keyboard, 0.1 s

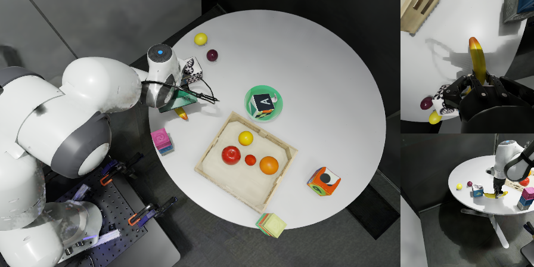R -115 1003 454, 2 100 2, -96 2 -30, 32. Camera 1063, -1 95 30, 100 1 0

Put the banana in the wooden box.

> d9 r4 s10 e4 x32
